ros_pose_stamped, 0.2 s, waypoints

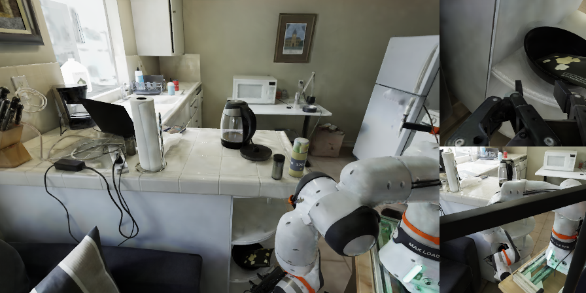R 449 58 92, 74 -46 -49, -42 -88 20, 43. Camera 294 680 1045, 45 -79 -42, -87 -50 1
pose: {position: {x: 0.4486, y: 0.0581, z: 0.0924}, orientation: {x: 0.853, y: -0.141, z: 0.464, w: 0.194}}
gripper: {position: 0.0434}

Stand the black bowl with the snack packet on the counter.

pose: {position: {x: 0.4585, y: 0.0643, z: 0.0840}, orientation: {x: 0.858, y: -0.100, z: 0.463, w: 0.196}}
gripper: {position: 0.0441}
